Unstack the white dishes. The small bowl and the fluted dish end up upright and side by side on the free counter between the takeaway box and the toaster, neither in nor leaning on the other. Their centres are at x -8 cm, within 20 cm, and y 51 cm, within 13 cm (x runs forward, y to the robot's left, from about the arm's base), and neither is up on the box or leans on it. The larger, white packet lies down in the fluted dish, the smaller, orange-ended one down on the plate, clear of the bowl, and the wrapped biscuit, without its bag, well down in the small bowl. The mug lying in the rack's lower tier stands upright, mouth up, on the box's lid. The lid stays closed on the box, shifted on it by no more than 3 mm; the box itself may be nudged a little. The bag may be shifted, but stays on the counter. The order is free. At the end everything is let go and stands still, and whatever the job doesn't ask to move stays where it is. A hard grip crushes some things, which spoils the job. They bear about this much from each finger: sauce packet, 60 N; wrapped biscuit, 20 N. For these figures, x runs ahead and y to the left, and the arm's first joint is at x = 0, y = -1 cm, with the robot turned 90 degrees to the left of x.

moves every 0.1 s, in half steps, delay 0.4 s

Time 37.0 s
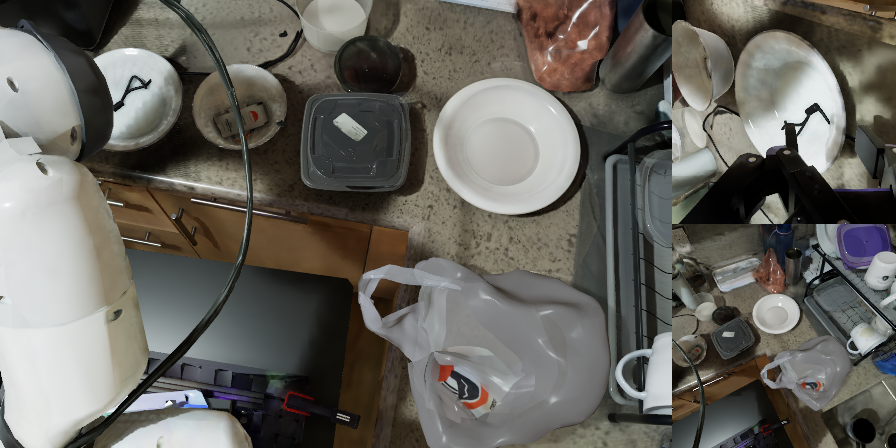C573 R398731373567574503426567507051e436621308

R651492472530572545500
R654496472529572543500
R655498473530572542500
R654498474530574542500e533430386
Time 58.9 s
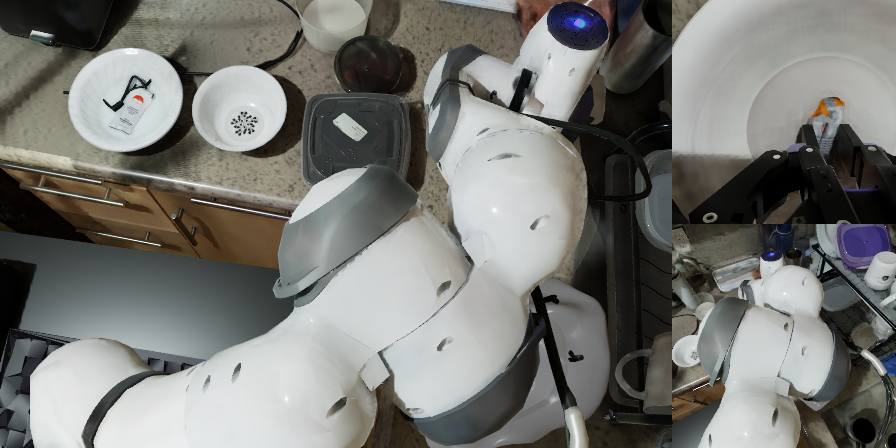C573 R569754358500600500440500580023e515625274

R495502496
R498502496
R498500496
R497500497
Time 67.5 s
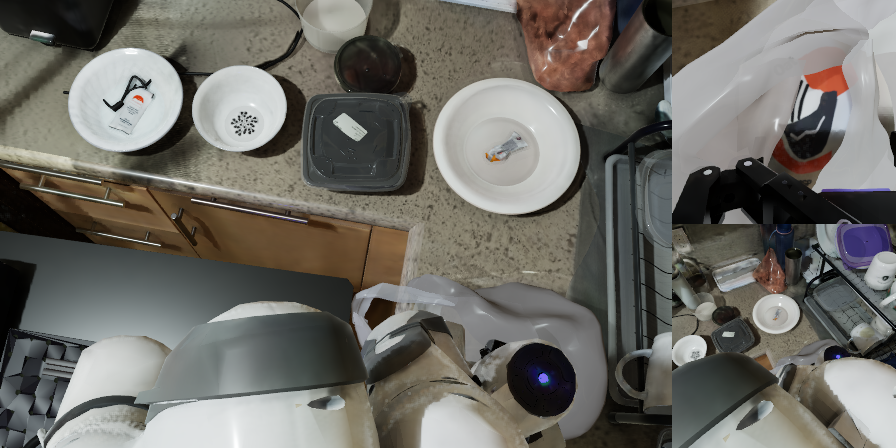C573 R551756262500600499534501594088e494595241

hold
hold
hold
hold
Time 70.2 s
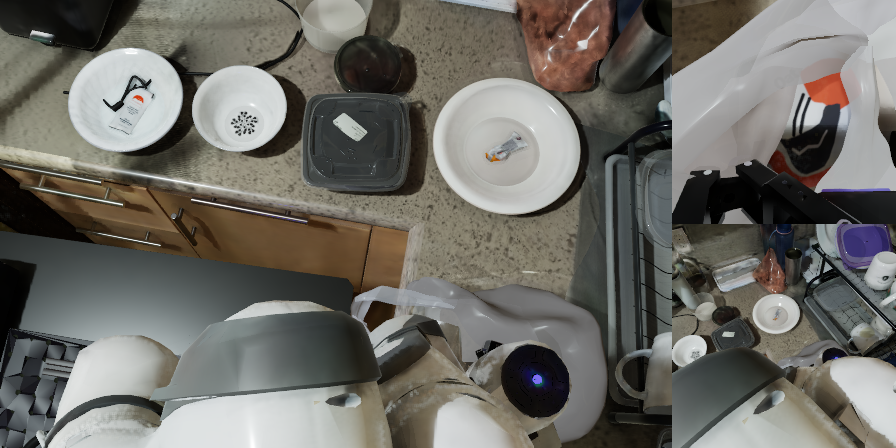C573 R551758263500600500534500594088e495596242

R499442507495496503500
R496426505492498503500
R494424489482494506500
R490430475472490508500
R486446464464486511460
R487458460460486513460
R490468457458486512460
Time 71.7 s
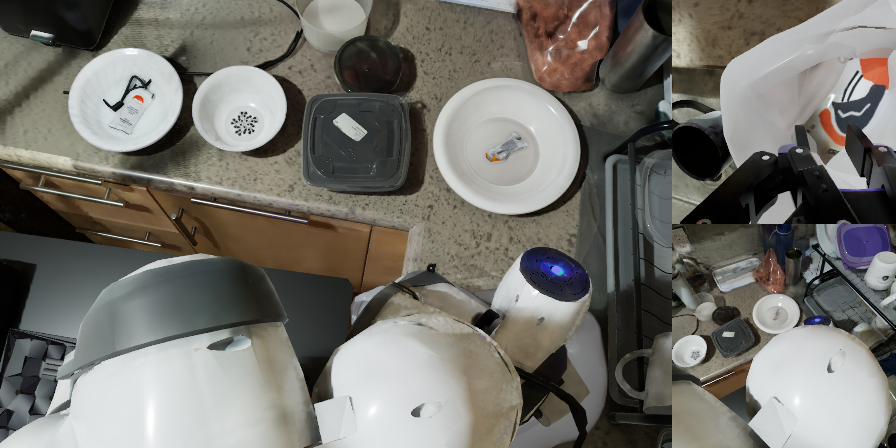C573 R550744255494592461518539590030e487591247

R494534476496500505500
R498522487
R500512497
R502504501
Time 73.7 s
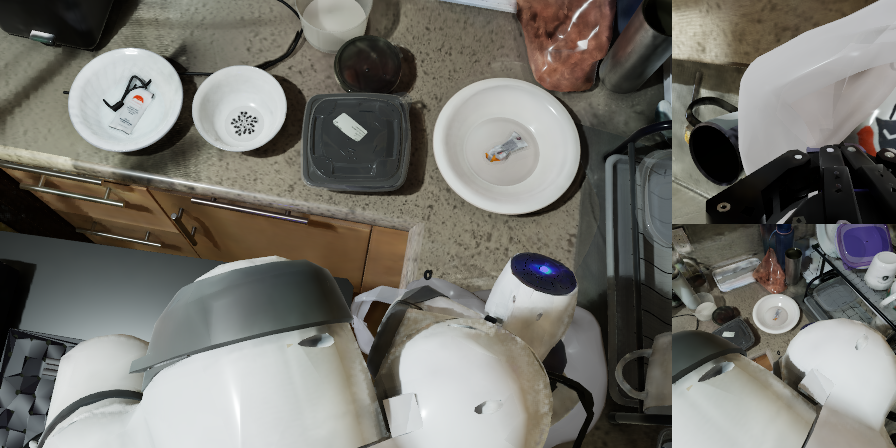C573 R549751247492587451514550586000e495596248

R507518498
R508512499
R508506499
R508504499
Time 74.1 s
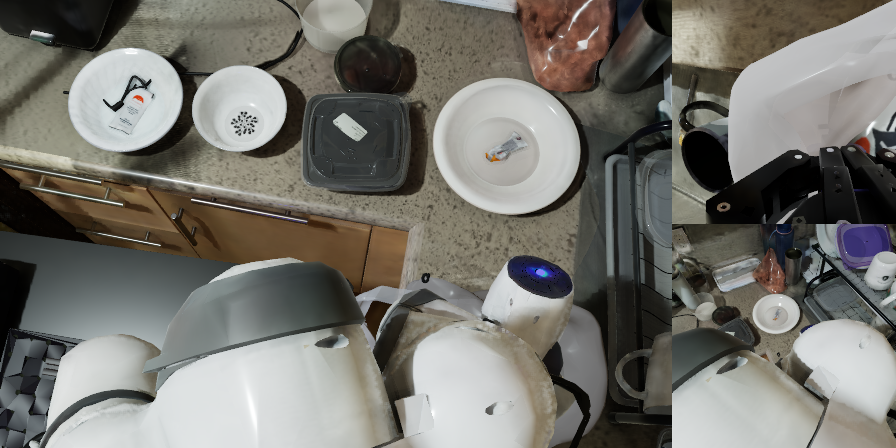C573 R548754247491587451512549586000e497597248

R508502499
R506502500
R503500500
R503500500
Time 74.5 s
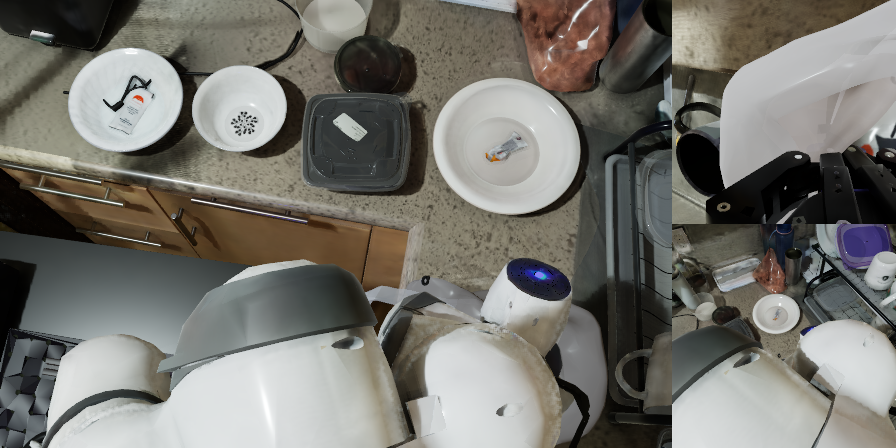C573 R548755247491587451513549586000e498598248

hold
hold
hold
hold
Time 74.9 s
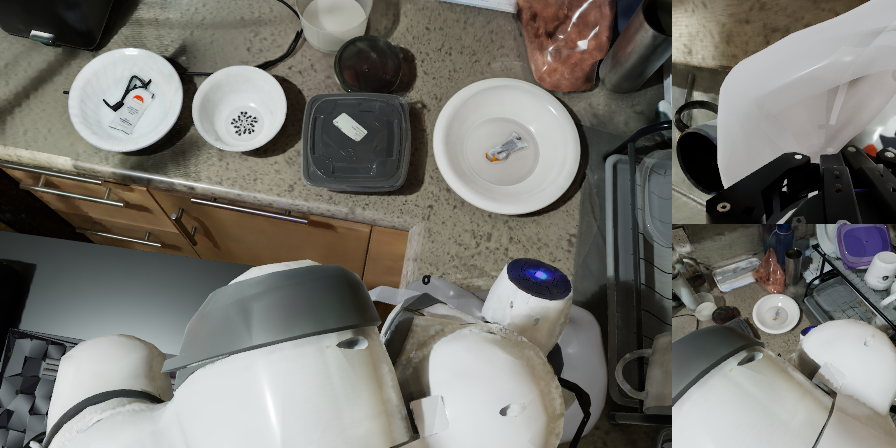C573 R549755247492587451514550586000e499598248

hold
R499500504
R499500510
R500500516
R501500520
R501500520
R499498520
R498498517
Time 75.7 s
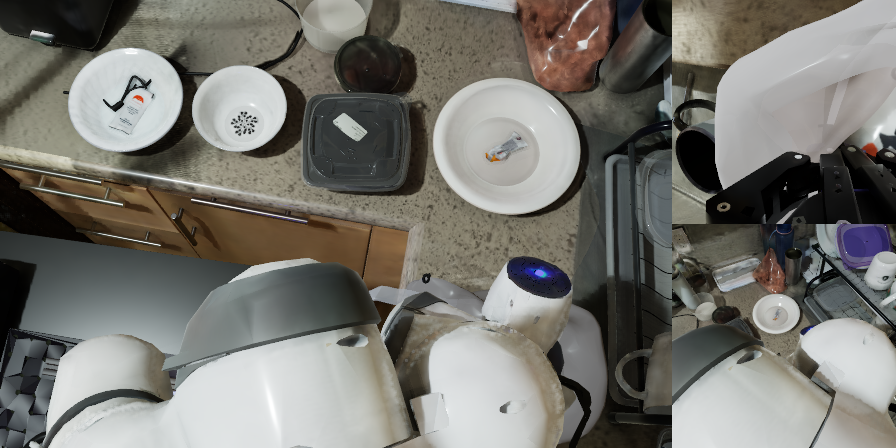C573 R549755248492587451514550586000e499598249

R495498515
R494498510
R493498508
R493478505
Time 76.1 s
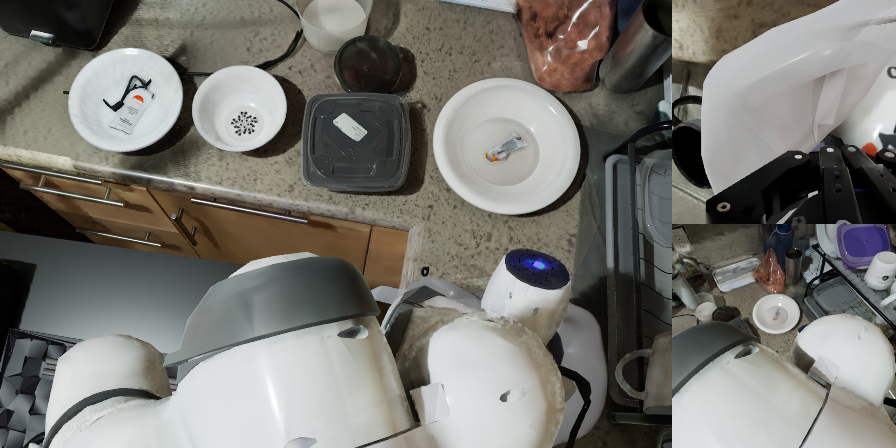C573 R550755250494587451513549586000e499599249

R493458505
R492442506500504503500
R493426505503502503500
R493428508513500500540
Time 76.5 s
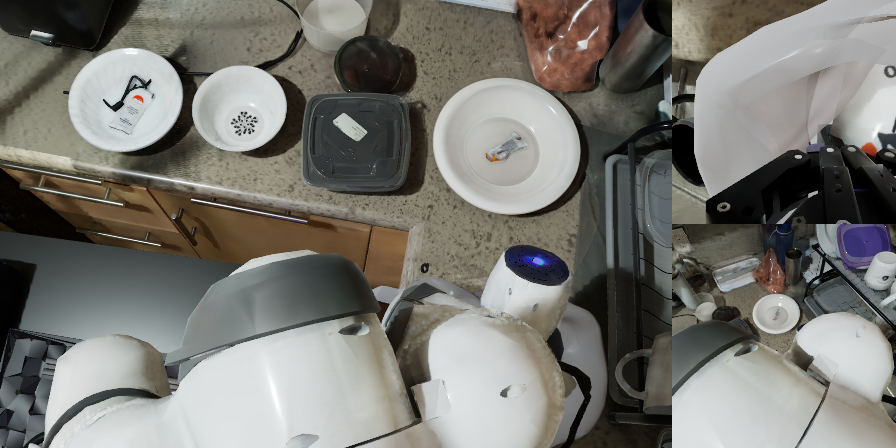C573 R550755251494587451513549586000e499599250

R491436511521498500540
R485450511527498499540
R483462517533498499540
R482470518533498499536
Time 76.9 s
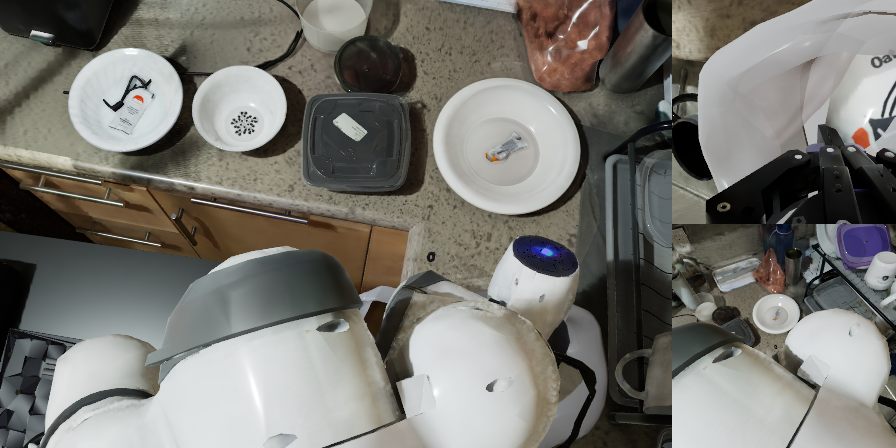C573 R552750254494588453516547587003e496596249

R483472520534498497527
R485474521532496496517
R486472522532496496507
R487478521532496496517
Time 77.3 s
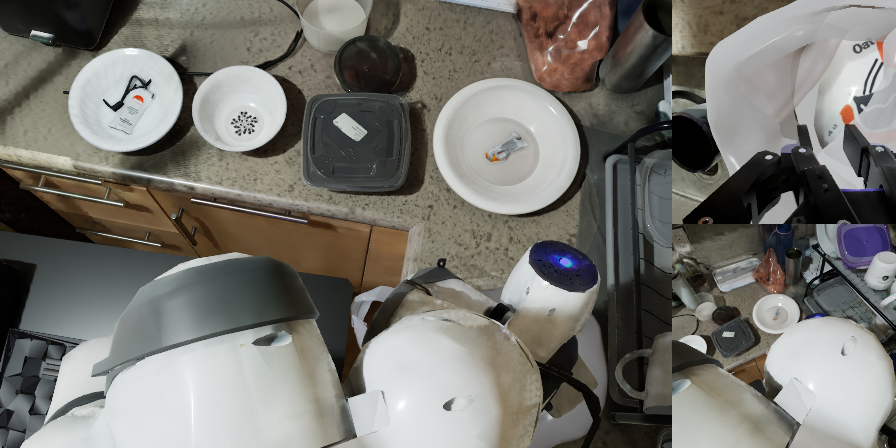C573 R553745257495594465518535592041e490593247

R487482521532498493517
R487494512526498494517
R486506507522496496507
R485512503517496496512
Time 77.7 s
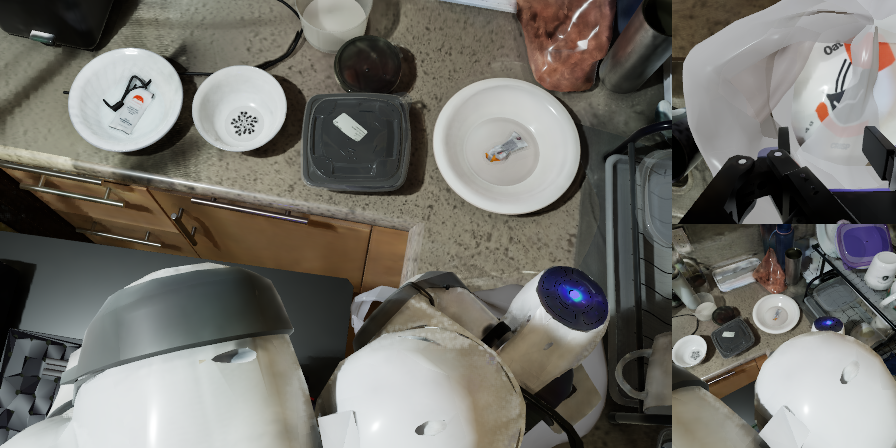C573 R554744262496598481518519596058e486591246

R486518504515496497513
R488522505515496497513
R489526506514498499506
R492520503511498499500
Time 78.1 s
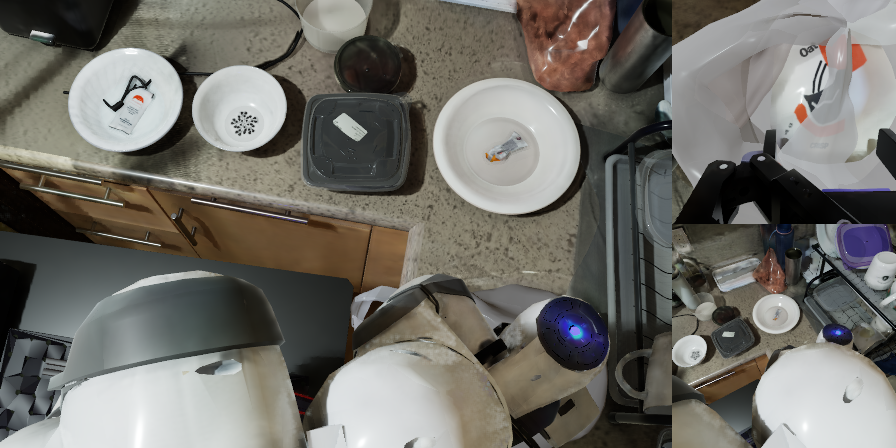C573 R554744264498600492519508598075e485590244

R492512501507498498500
R493504499506496500500
R493500499
R493498496
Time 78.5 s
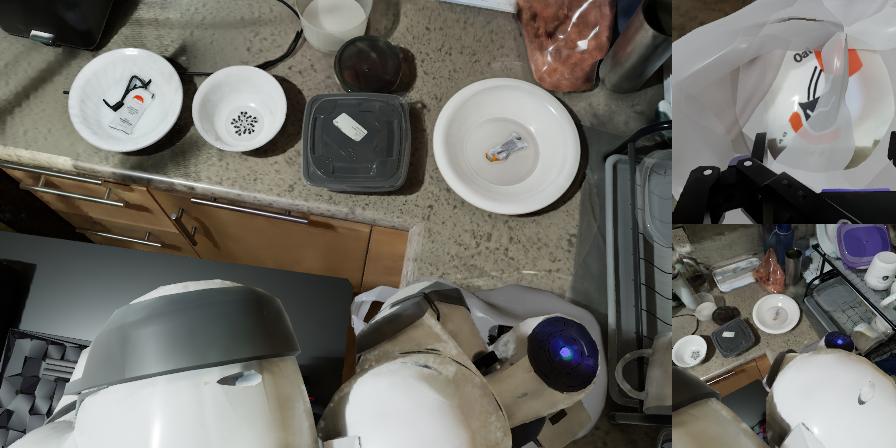C573 R553748265499600498519502598088e487591243

R493498496
R493498496
R494498498
R496496499
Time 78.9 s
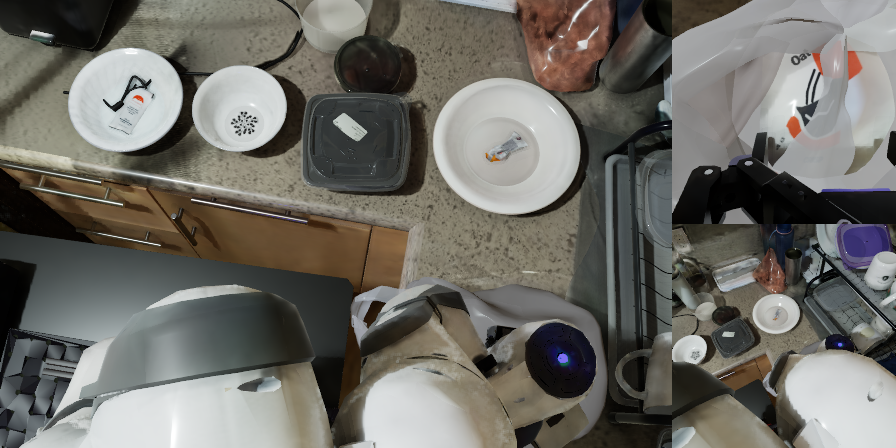C573 R553749266499600499519501598088e489592243

R498496499
R498494499
R498494499
R500494497
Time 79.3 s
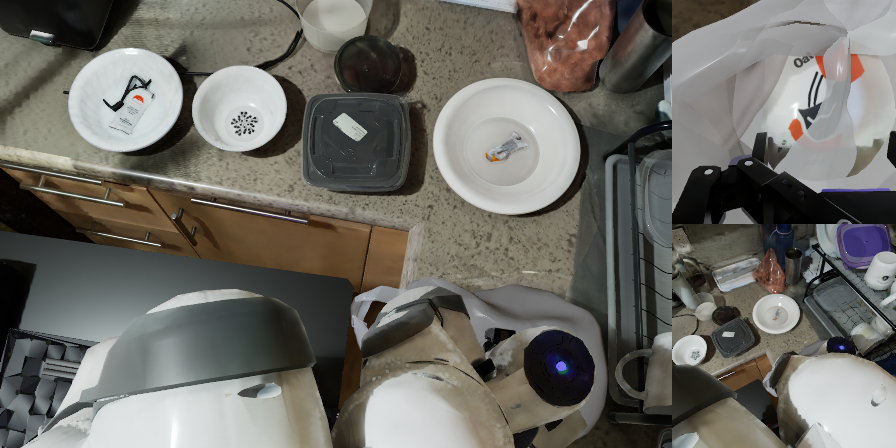C573 R552749265499600500518500598088e488592242

R500494497
R500496497
hold
hold
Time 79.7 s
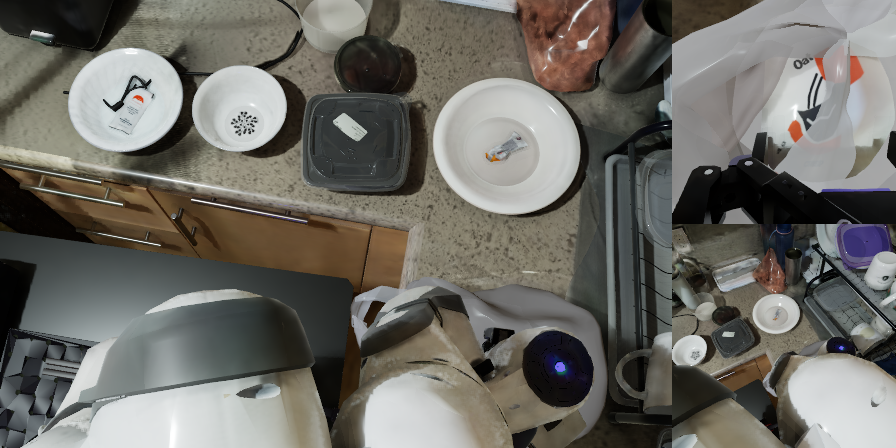C573 R552749266499600500517500598088e488592242

hold
hold
hold
R500504500500500500470
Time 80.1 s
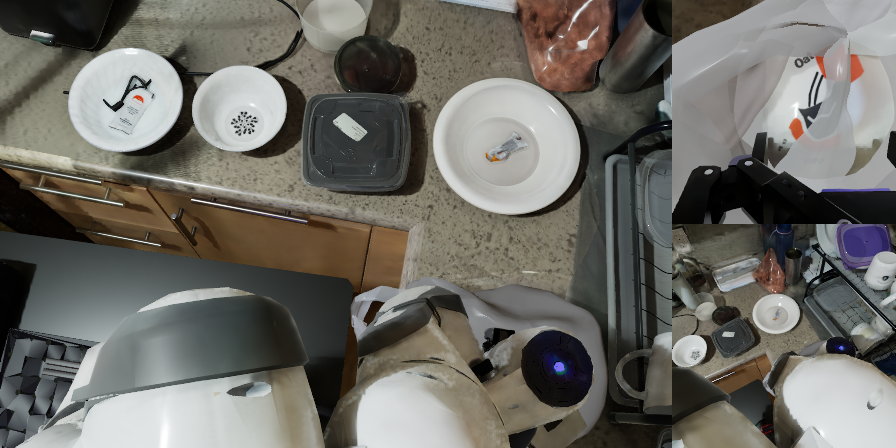C573 R552748265500600500518500598088e488591243

R500504503500498500470
R500506503500498500474
R502508504500496500484
R503510505500496500511
R503510505500494500517
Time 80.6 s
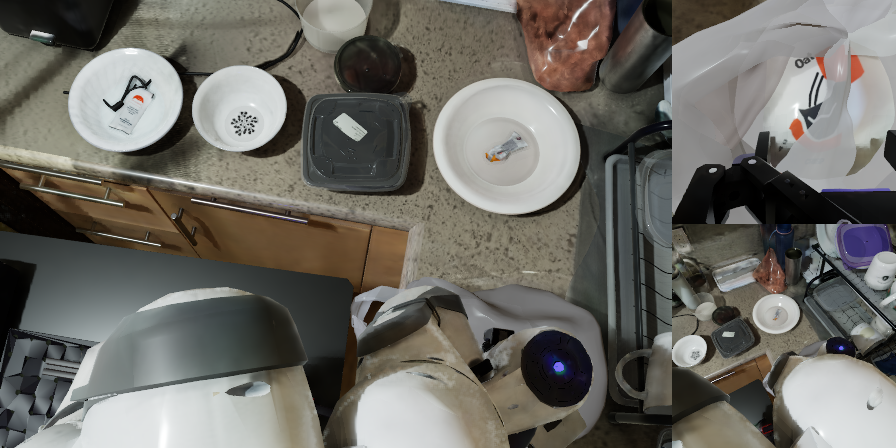C573 R552748265500600500518500598074e487591243

R505512507500494500514
R505514507
R506516508500494500513
R505518510500494500513
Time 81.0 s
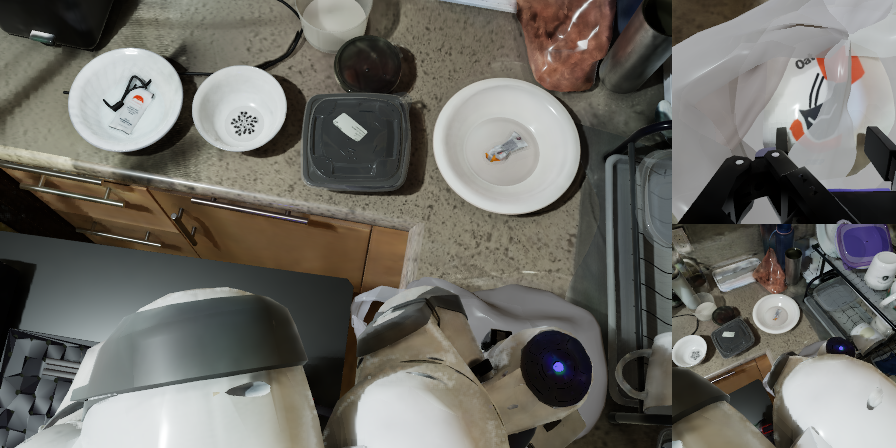C573 R552748265500600500517500599071e487591243

R506520511500492500510
R508520509500492500500
R509518508500494500500
R512516508
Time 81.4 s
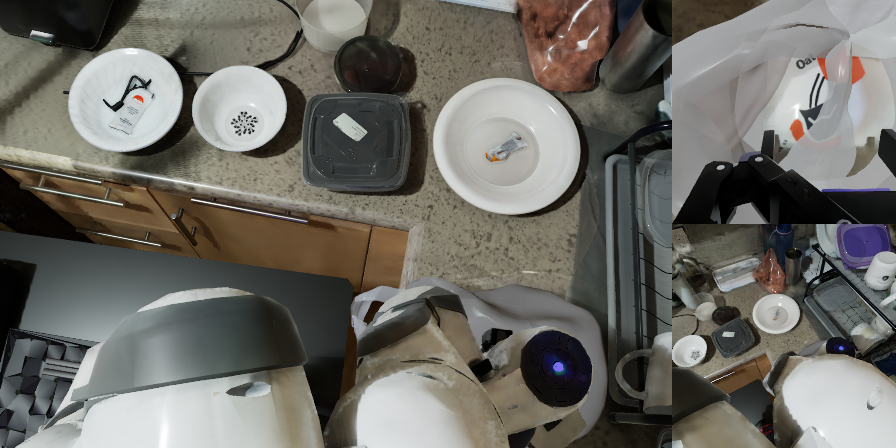C573 R552748265500600500516500599087e488591243

R512516508
R512514508
R512514508
R513514506
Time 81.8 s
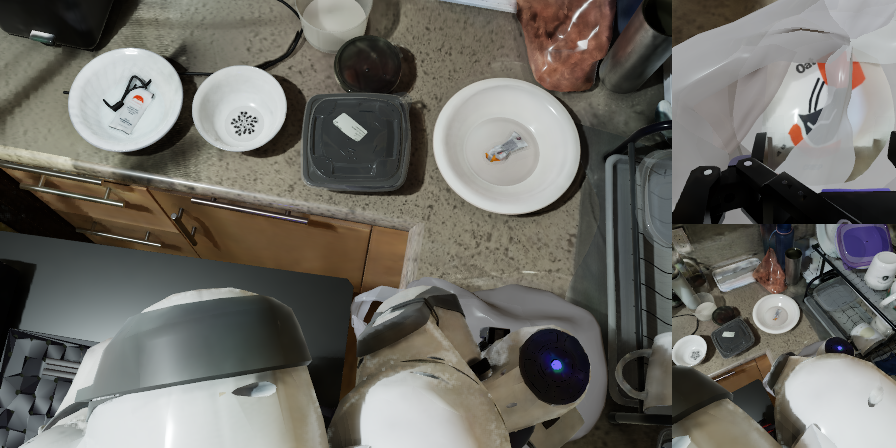C573 R551749266499600500514500599088e488592243

R512510505
R509506502
R506502502
hold
hold
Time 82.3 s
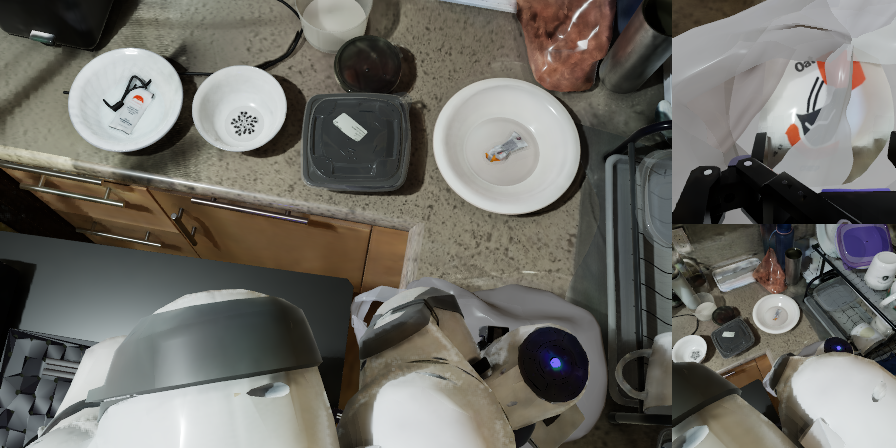C573 R552750266499600500512500599088e490592243

R497496500
R496496499
R497496497
R497496497
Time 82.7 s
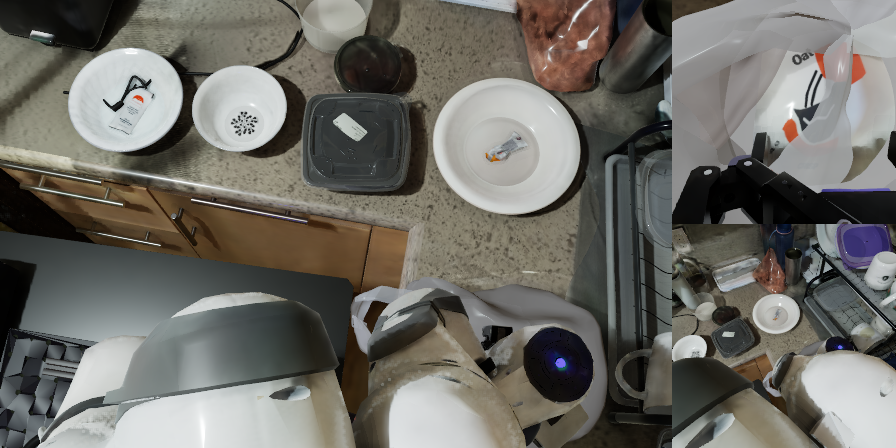C573 R553751267499600500512500599088e491593242

R497496497
R497496497
R497496497
R497508497
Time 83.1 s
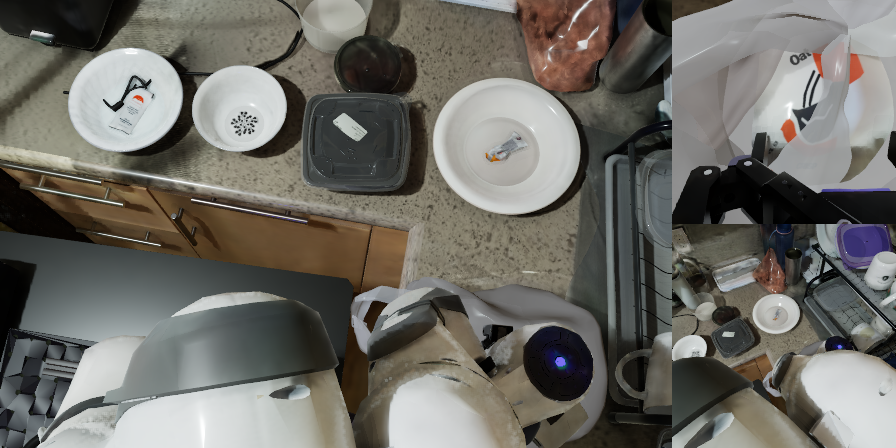C573 R553751267499600500513500599088e492593242

R497520497
R496526499
R496532502
R496528505
R498522506
R499516504
R502512504
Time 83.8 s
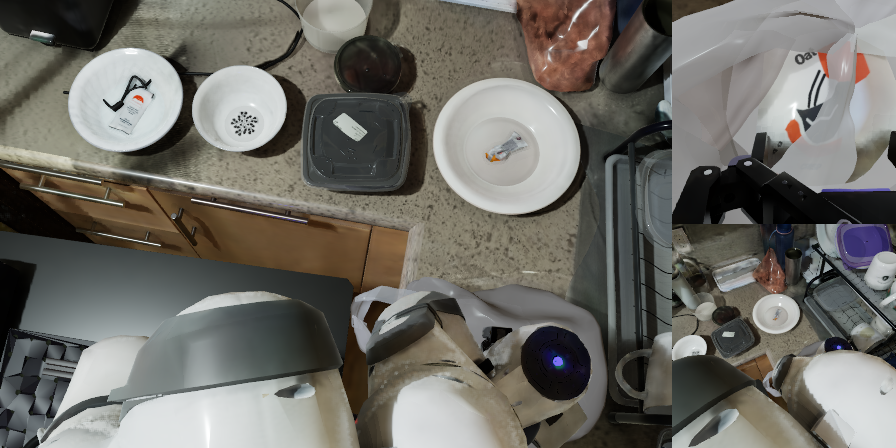C573 R553752266500600499513501599088e492594243

R503510503
R503506503
R504504501
R504502501
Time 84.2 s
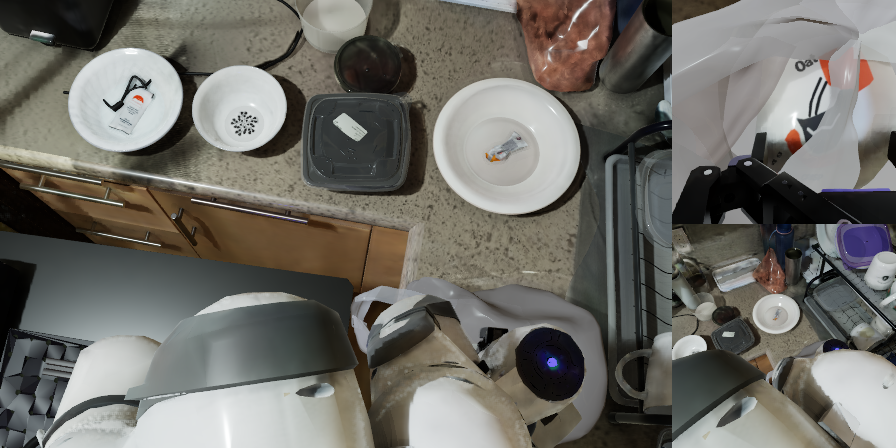C573 R552754266500600500513500599088e494595243

hold
hold
hold
hold
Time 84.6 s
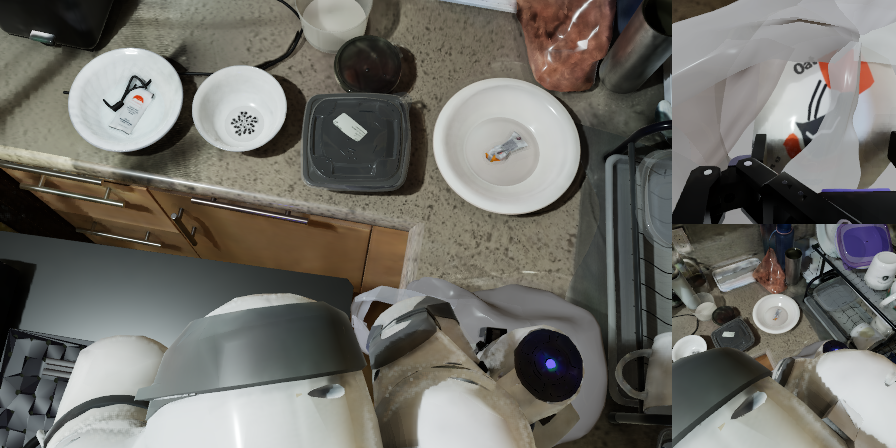C573 R552755267499600500513500599088e495596243

hold
R498504499
R497508500
R496514499
R496516502
R497514500
R499508502
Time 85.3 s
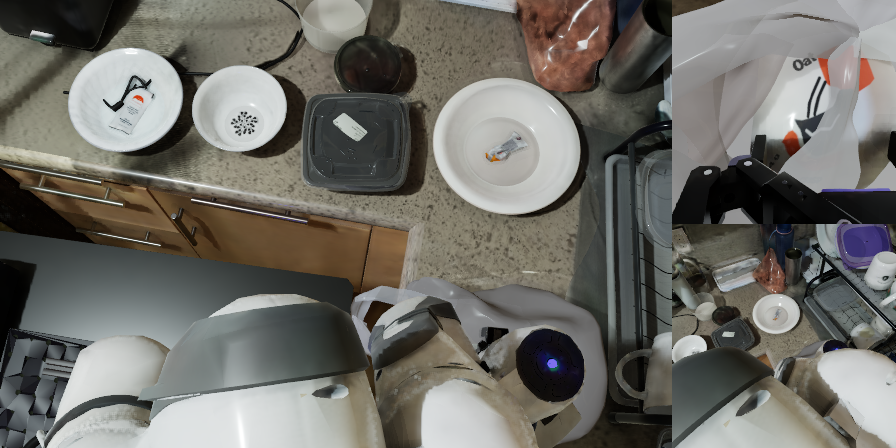C573 R553756266499600500513500599088e496596243

hold
hold
hold
hold
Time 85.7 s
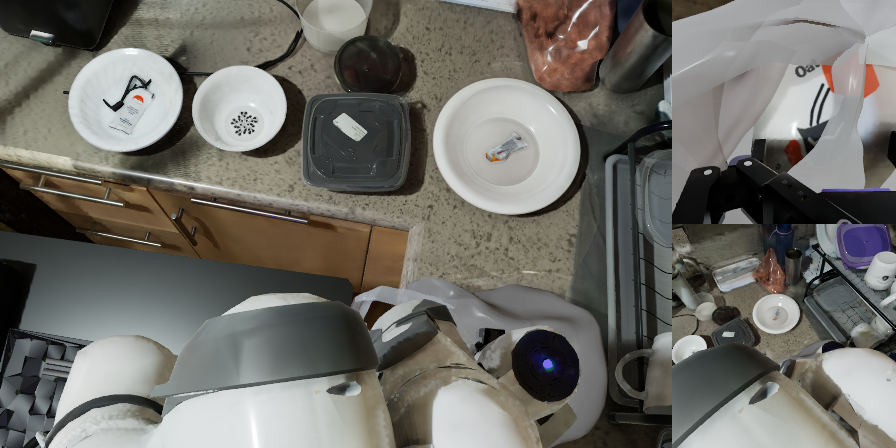C573 R552758266499600500513500599088e497597243

R500500500500500497494
R500500500498500499494
hold
hold
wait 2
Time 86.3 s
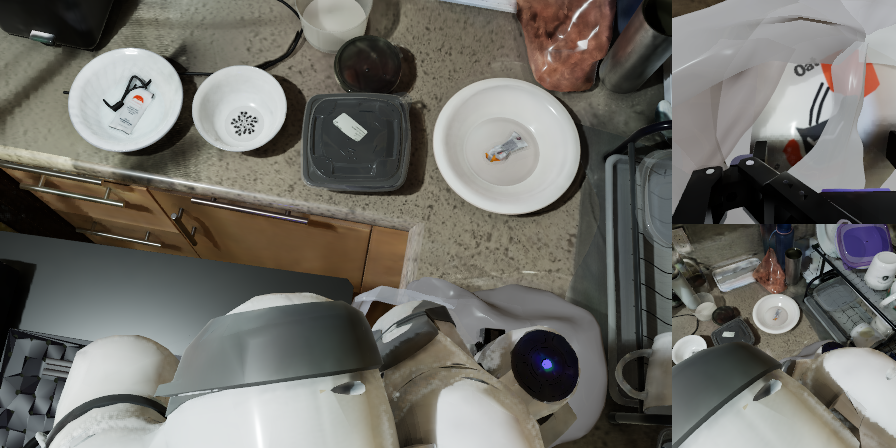C573 R552758267500600500513500599084e497597243

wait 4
R498478499
R498458499
R497424503
R497392503
R493364496
R487348491
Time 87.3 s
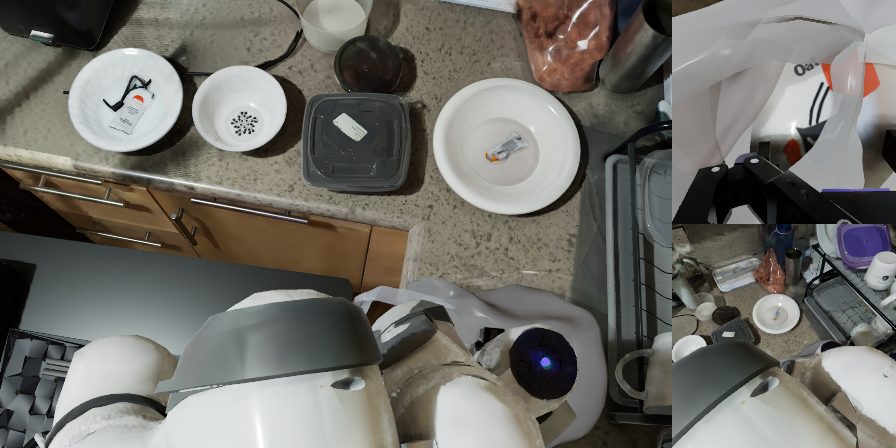C573 R553757267500600500513500599082e495596243

R479344485
R475348483
R473376485
R472404486
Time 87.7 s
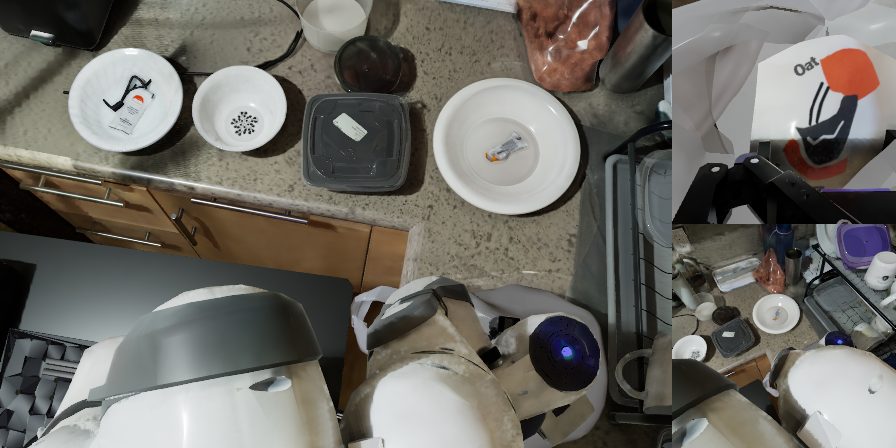C573 R556743270500600501515499599082e485591244

R474442491
R474470496503494503500
R476486500503494503500
R477492502505496504500
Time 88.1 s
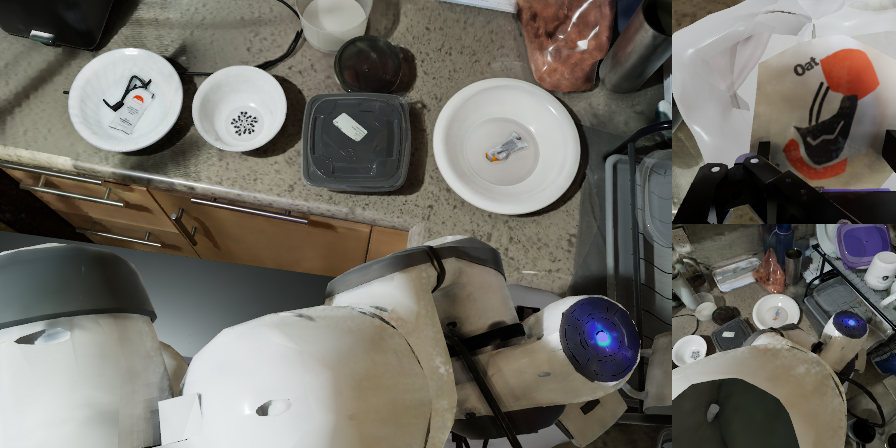C573 R556725268501600499515501599082e468585248

R480492501503496503500
R483490501503496503500
R486490501
R490490499
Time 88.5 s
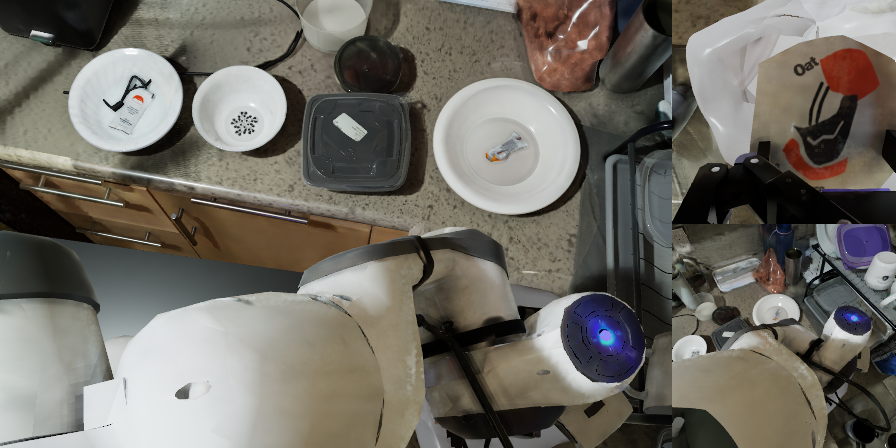C573 R554722267501600499514501599082e462584249

R494494498
R498498496
hold
R501502498
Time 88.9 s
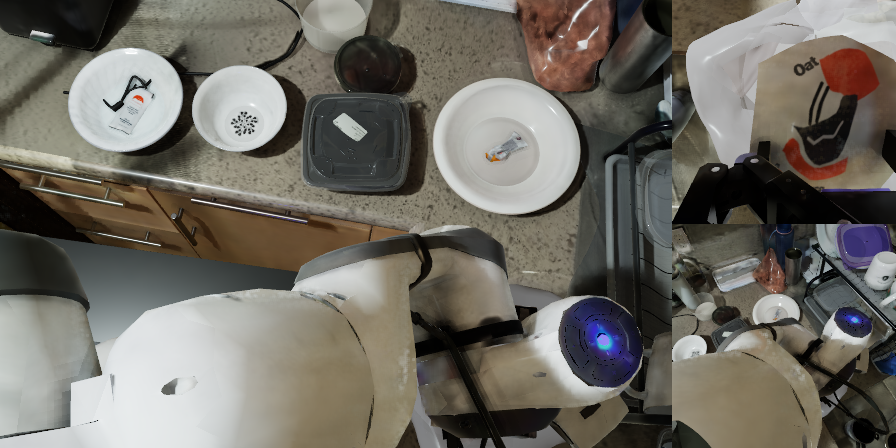C573 R553721268500600500513500599082e461584249

R503502500
R503502503
R503502503
R503502503
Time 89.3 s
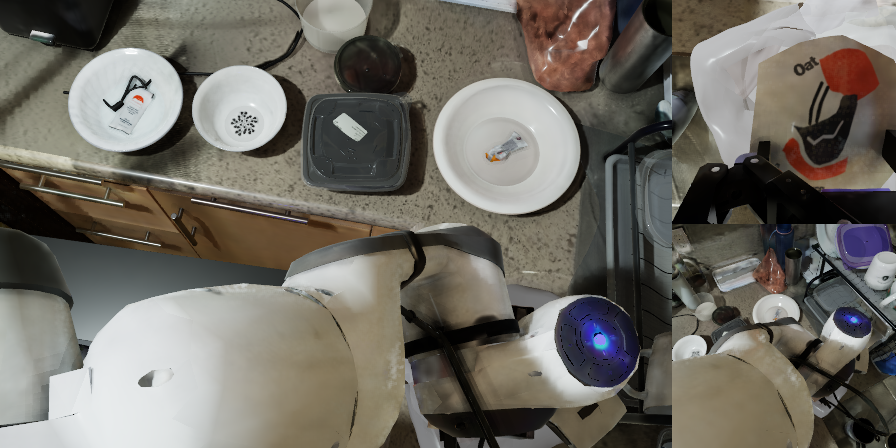C573 R552720267500600500513500599082e459584249

R503502503
R503502503
R503502503
R502502525500494500500
R499502547500490500500
R495502591502480501500
R495502628502472501500
R495502659502466501500
R495502675502464501500
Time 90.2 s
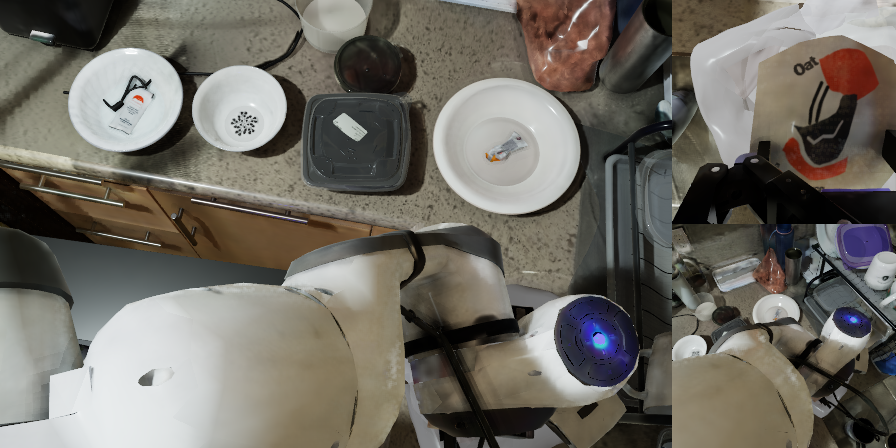C573 R552721269500600500511500599082e459584250

R496502679499464502500
R498504677499464502500
R496506676499464502500
R493508676499462502500
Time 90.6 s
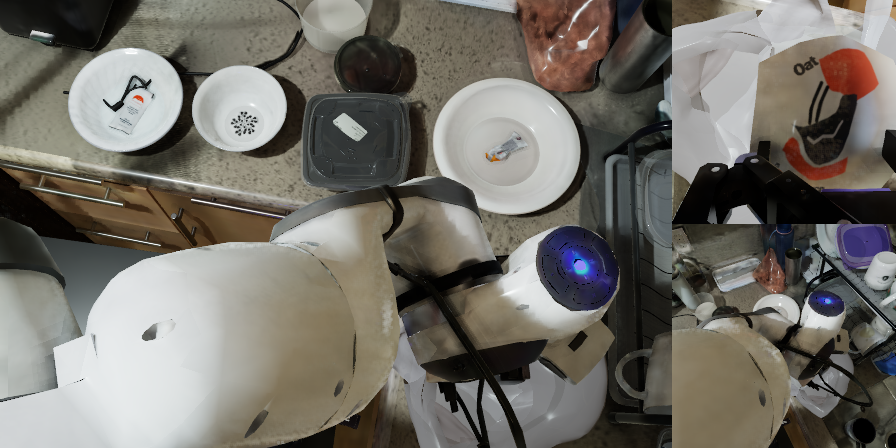C573 R549720289501600501494499600082e462584252

R475510673497460503500
R457512669497458503500
R429514656499458502500
R409514643499456502500
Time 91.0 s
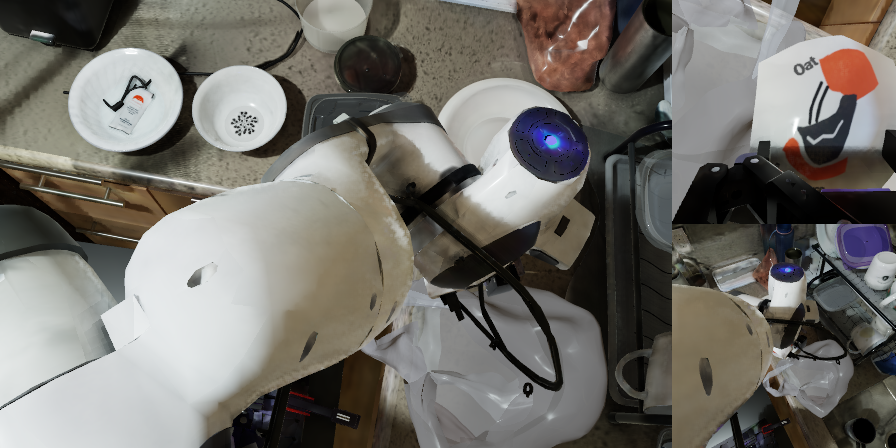C573 R546720315501600500472500596082e470586254

R385514618499458502500
R370512599498458499500
R360510580497458497500
R355510568498458496500
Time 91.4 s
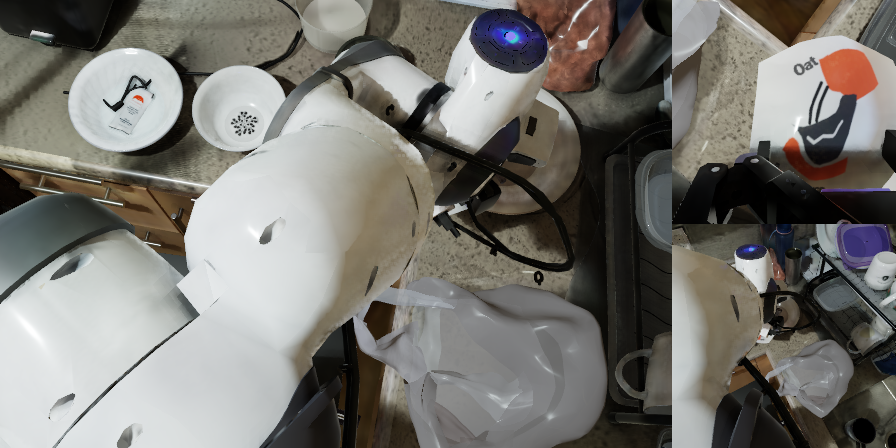C573 R536721338500600501450499587082e477589258

R348512557498456496500
R348514551498456496500
R348514551500456494500
R348514554500456494500
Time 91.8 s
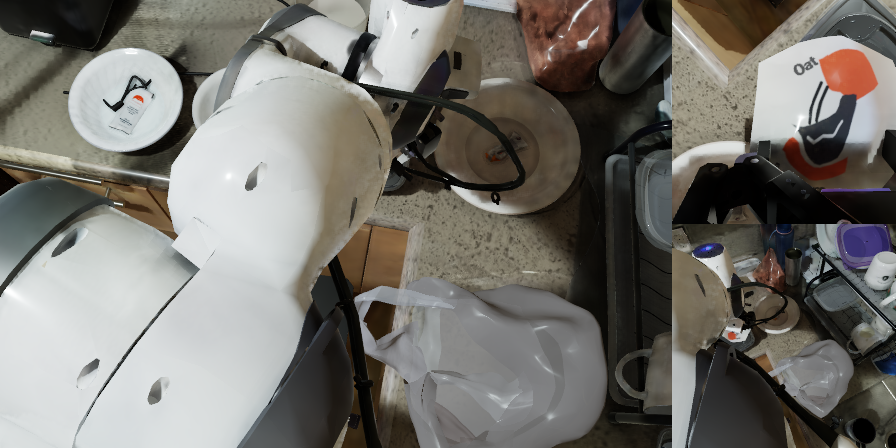C573 R514722354498600501432498574082e477590262

R352522555501458496500
R354530556501460496500
R383558550503470497500
R409584548503480500500
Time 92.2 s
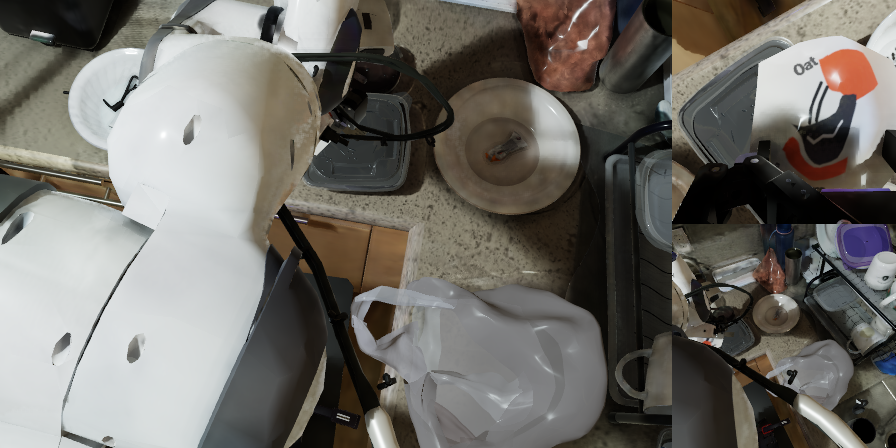C573 R489722362498600499417499556082e473590266

R445592540504492501500
R470594535
R485568529505502504500
R492542528506502502500
